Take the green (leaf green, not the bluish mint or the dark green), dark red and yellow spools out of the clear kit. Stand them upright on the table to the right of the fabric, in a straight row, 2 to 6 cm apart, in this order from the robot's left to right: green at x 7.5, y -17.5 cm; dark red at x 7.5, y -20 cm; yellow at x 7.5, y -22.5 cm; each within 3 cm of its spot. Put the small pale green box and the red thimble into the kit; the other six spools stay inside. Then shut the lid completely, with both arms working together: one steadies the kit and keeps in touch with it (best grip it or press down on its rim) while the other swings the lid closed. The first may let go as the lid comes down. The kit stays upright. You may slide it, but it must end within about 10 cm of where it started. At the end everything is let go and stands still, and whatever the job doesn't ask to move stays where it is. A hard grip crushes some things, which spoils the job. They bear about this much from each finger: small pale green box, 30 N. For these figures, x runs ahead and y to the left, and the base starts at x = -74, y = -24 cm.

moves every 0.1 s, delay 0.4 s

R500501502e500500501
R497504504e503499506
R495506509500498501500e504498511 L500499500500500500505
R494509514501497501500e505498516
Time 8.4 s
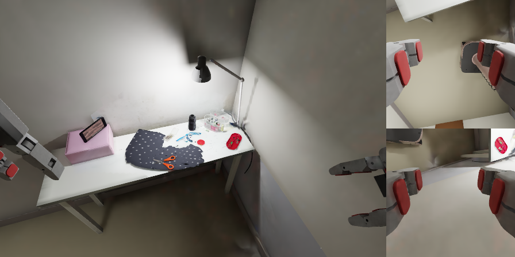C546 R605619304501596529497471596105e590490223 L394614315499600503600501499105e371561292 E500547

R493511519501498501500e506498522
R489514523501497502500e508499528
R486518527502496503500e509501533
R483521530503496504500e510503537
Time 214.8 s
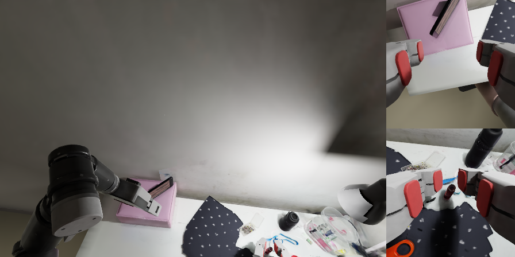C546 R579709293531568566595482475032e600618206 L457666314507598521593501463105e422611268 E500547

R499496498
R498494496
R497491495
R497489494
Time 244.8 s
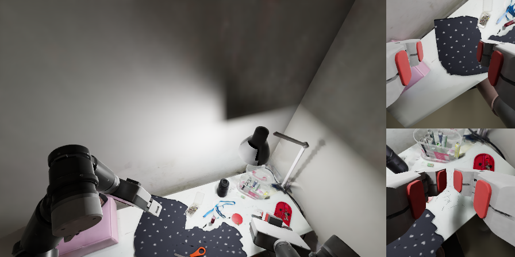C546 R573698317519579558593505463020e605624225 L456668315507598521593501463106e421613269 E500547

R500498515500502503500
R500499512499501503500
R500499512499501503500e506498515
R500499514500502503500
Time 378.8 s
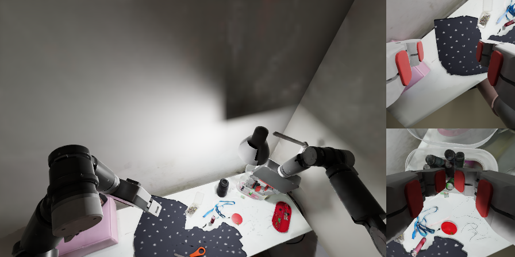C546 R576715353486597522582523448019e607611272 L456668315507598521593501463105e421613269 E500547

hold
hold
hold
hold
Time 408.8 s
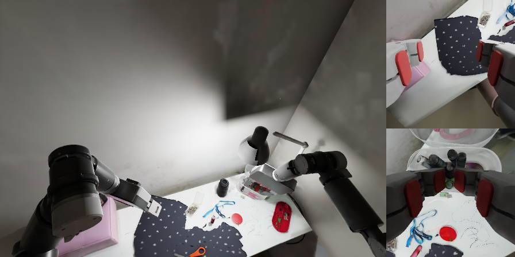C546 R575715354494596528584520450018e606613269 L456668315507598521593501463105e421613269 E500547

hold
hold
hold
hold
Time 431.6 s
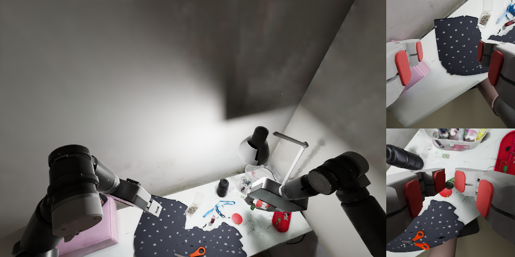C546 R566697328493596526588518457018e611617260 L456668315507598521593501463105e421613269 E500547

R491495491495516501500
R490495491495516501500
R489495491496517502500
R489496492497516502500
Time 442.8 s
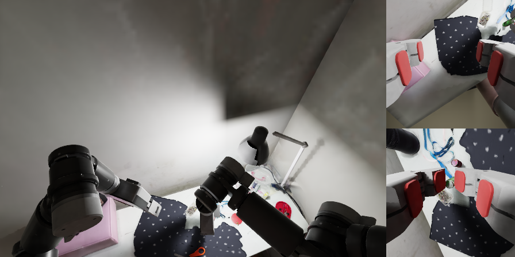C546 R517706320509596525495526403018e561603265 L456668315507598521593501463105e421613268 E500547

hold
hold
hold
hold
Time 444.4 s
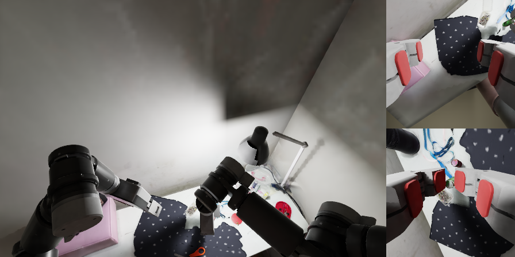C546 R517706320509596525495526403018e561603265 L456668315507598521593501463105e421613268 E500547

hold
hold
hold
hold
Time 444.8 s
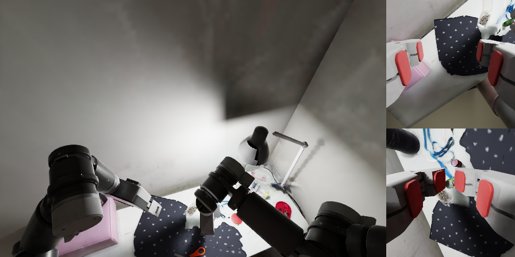C546 R517706320509596525495526403018e561603265 L456668315507598521593501463104e421613268 E500547

hold
hold
hold
hold
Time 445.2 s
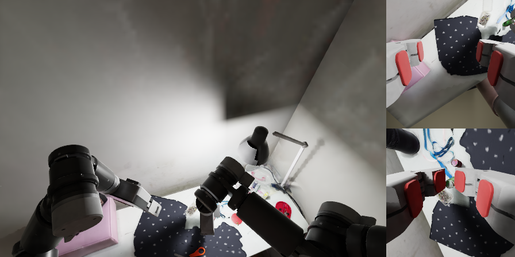C546 R517706320509596525495526403018e561603265 L456668315507598521593501463105e421613268 E500547

hold
hold
hold
hold
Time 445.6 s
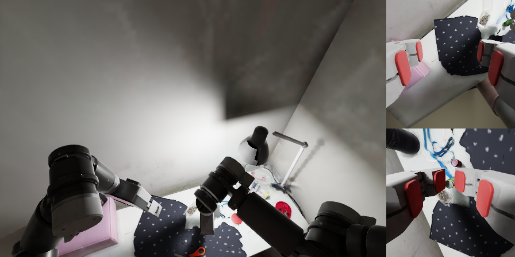C546 R517706320509596525495526403018e561603265 L456668315507598521593501463105e421613268 E500547

hold
hold
hold
hold
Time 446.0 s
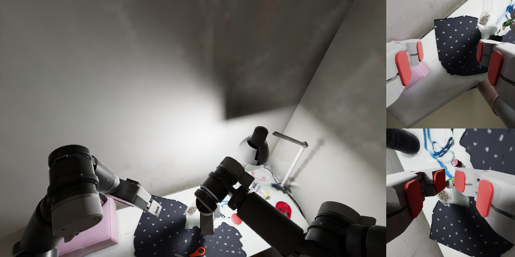C546 R517706320509596525495526403018e561603265 L456668315507598521593501463104e421613268 E500547

hold
hold
hold
hold
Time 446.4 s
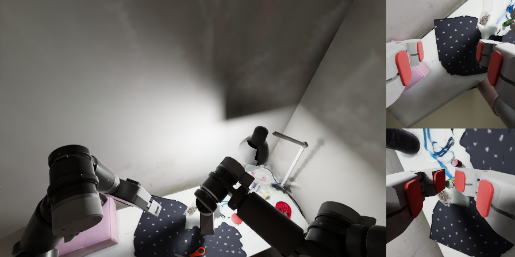C546 R517706320509596525495526403018e561603265 L456668315507598521593501463105e421613268 E500547

hold
hold
hold
hold
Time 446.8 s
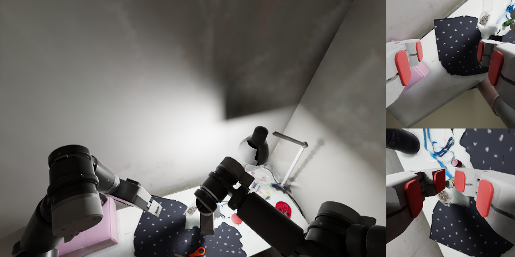C546 R517706320509596525495526403018e561603265 L456668315507598521593501463105e421613268 E500547

hold
hold
hold
hold
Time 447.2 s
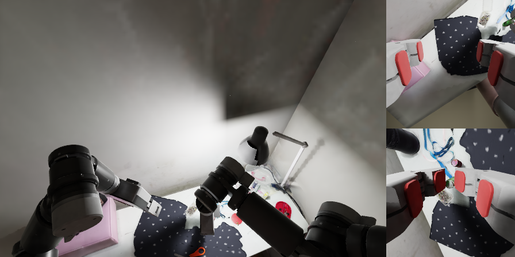C546 R517706320509596525495526403018e561603265 L456668315507598521593501463104e421613268 E500547

hold
hold
hold
hold
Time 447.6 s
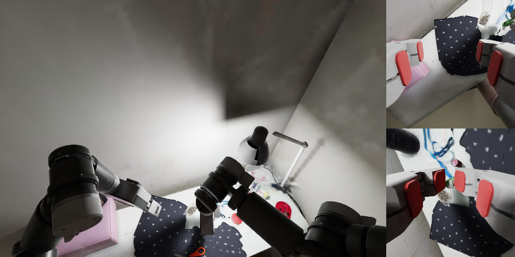C546 R517706320509596525495526403018e561603265 L456668315507598521593501463105e421613268 E500547

hold
hold
hold
hold
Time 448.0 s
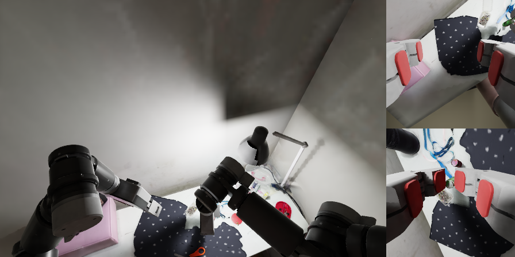C546 R517706320509596525495526403018e561603265 L456668315507598521593501463105e421613268 E500547

hold
hold
hold
R500503500
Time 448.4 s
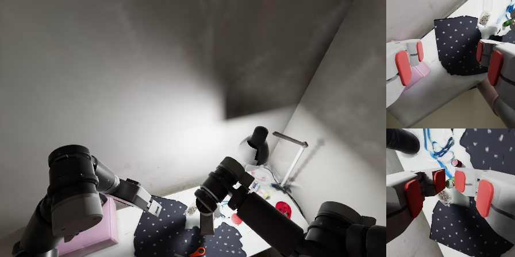C546 R517706320509596525495526403018e561603265 L456668315507598521593501463104e421613268 E500547

R500506500
R500506499
R500506500
R500504500
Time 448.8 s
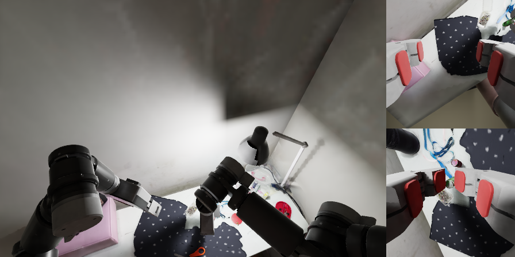C546 R517706320509596525495526404018e561603265 L456668315507598521593501463105e421613268 E500547

R501503499
R500504500
R500504500
R500503500
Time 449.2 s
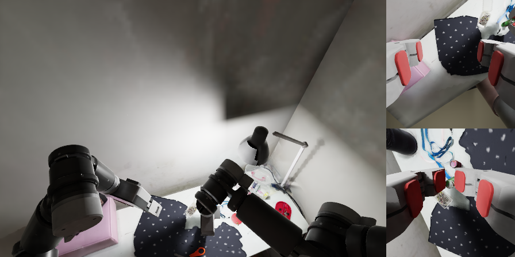C546 R518709320509596525495526403018e560603265 L456668315507598521593501463105e421613268 E500547

R501503500
R500503500e502498505
R500503500e502497505
R501502500
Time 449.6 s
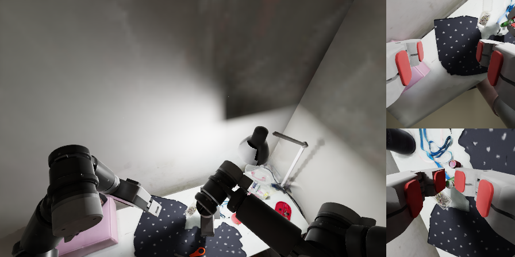C546 R518711320509596525495526403018e560602265 L456668315507598521593501463104e421613268 E500547

R500502500
R500502500
R500502500
R500502500
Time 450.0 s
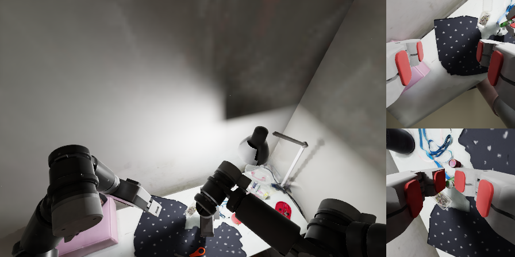C546 R518711320509596525495526404018e560602266 L456668315507598521593501463105e421613268 E500547

R500502500
R500502500
R501502500
R500503500
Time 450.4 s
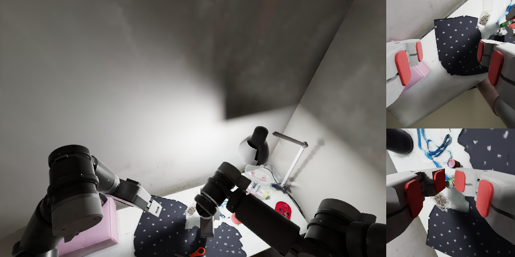C546 R518713320509596525495526403018e560602266 L456668315507598521593501463105e421613268 E500547

R500503500
hold
hold
hold
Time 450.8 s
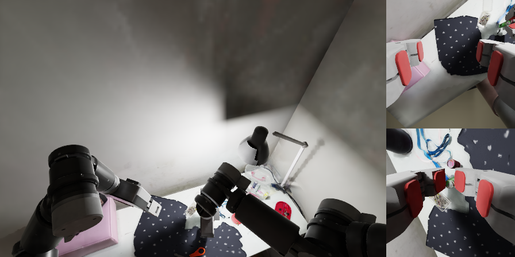C546 R518714320509596525495526403018e560602266 L456668315507598521593501463104e421613268 E500547

hold
hold
hold
hold
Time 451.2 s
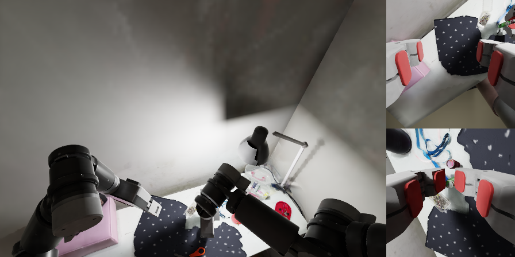C546 R518714320509596525495526403018e560601266 L456668315507598521593501463105e421613268 E500547

hold
hold
hold
hold
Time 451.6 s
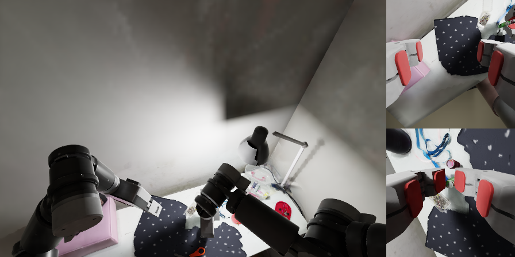C546 R518714320509596525495526403018e560601266 L456668315507598521593501463105e421613268 E500547

hold
hold
hold
hold
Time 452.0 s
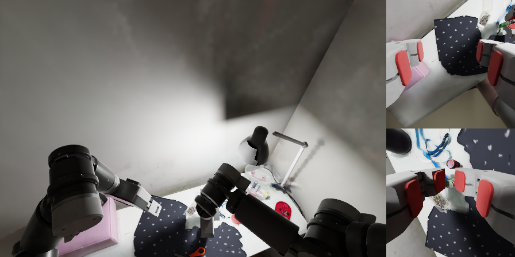C546 R518714320509596525495526403018e560601266 L456668315507598521593501463104e421613268 E500547

hold
hold
hold
hold
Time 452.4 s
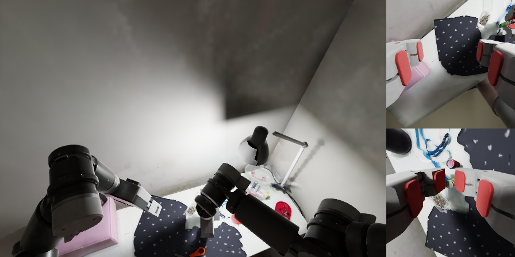C546 R518714320509596525495526403018e560601266 L456668315507598521593501463105e421613268 E500547

hold
hold
hold
hold
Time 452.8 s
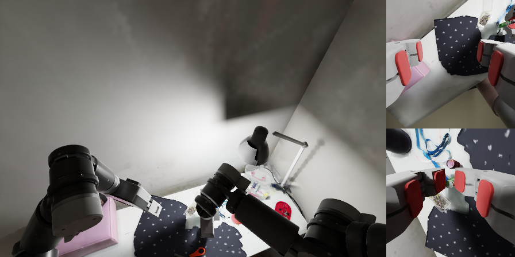C546 R518714320509596525495526403018e560601266 L456668315507598521593501463105e421613268 E500547

hold
hold
hold
hold
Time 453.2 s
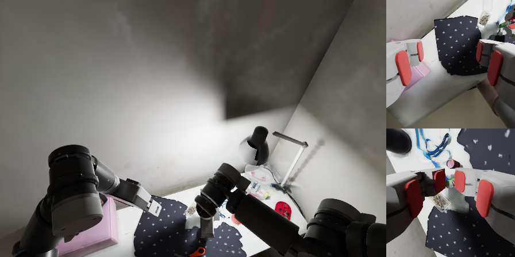C546 R518714320509596525495526403018e560601266 L456668315507598521593501463105e421613268 E500547

hold
hold
hold
hold
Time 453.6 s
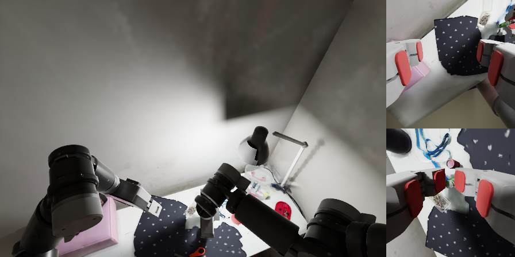C546 R518714320509596525495526403018e560601266 L456668315507598521593501463106e421613268 E500547

hold
hold
hold
hold
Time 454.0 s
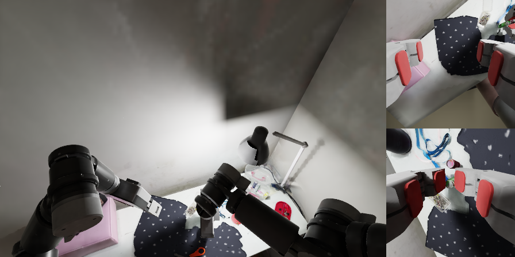C546 R518714320509596525495526403018e560601266 L456668315507598521593501463105e421613268 E500547

hold
hold
hold
hold
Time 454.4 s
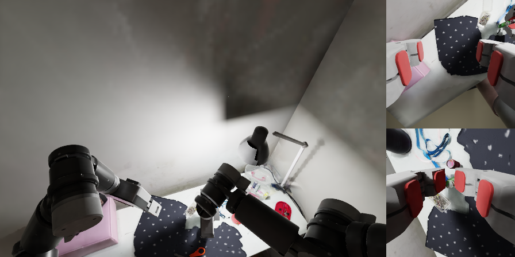C546 R518714320509596525495526403018e560601266 L456668315507598521593501463105e421613268 E500547

hold
hold
hold
hold
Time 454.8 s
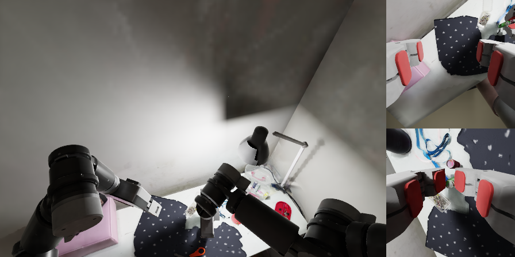C546 R518714320509596525495526403018e560601266 L456668315507598521593501463105e421613268 E500547

hold
hold
hold
hold
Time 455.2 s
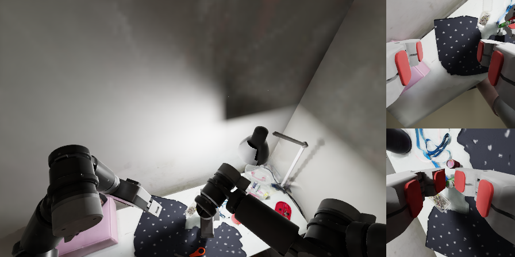C546 R518714320509596525495526403018e560601266 L456668315507598521593501463105e421613268 E500547

hold
hold
hold
hold
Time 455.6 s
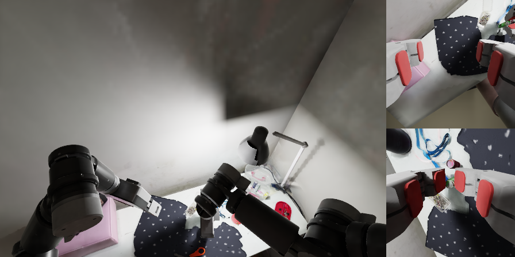C546 R518714320509596525495526403018e560601266 L456668315507598521593501463105e421613268 E500547

hold
hold
hold
hold
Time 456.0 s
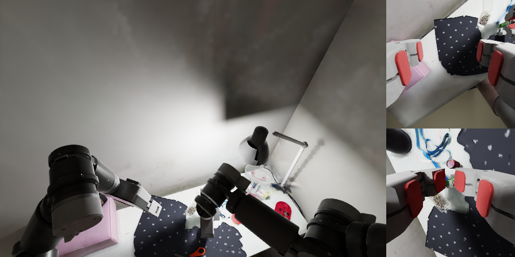C546 R518714320509596525495526403018e560601266 L456668315507598521593501463106e421613268 E500547

hold
hold
hold
hold
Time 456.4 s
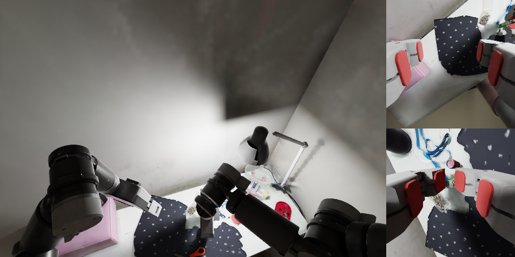C546 R518714320509596525495526403018e560601266 L456668315507598521593501463105e421613268 E500547

hold
hold
hold
hold
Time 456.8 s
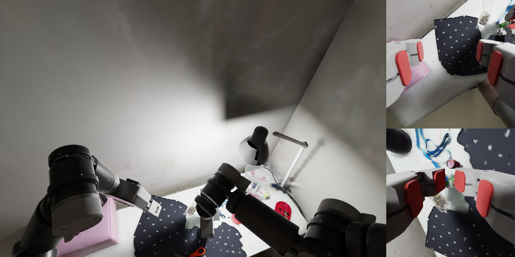C546 R518714320509596525495526403018e560601266 L456668315507598521593501463105e421613268 E500547

hold
hold
hold
hold
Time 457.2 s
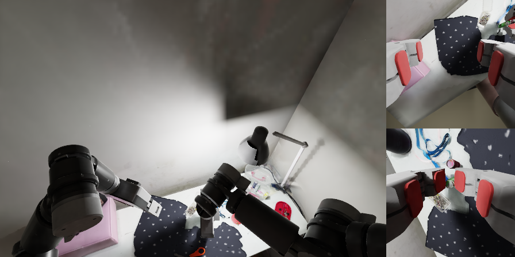C546 R518714320509596525495526403018e560601266 L456668315507598521593501463106e421613268 E500547

hold
hold
hold
hold
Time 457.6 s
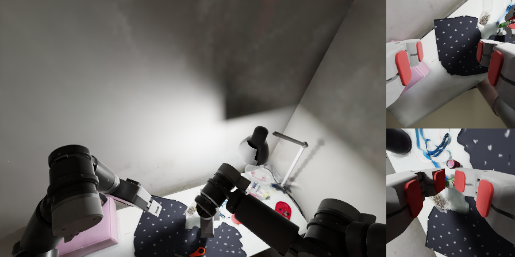C546 R518714320509596525495526403018e560601266 L456668315507598521593501463105e421613268 E500547

hold
hold
hold
hold
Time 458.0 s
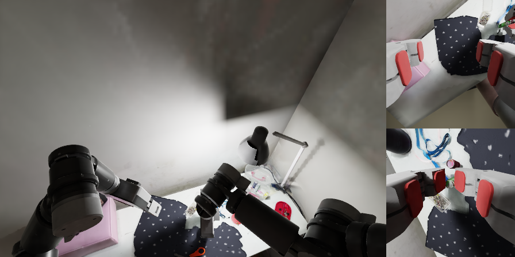C546 R518714320509596525495526403018e560601266 L456668315507598521593501463105e421613268 E500547

hold
hold
hold
hold
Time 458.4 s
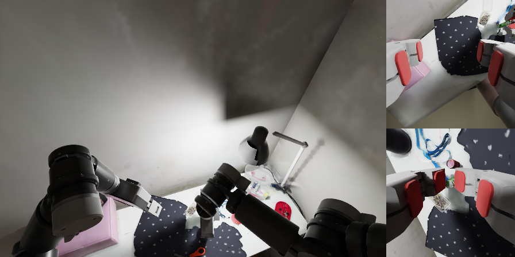C546 R518714320509596525495526403018e560601266 L456668315507598521593501463105e421613268 E500547

hold
hold
hold
hold
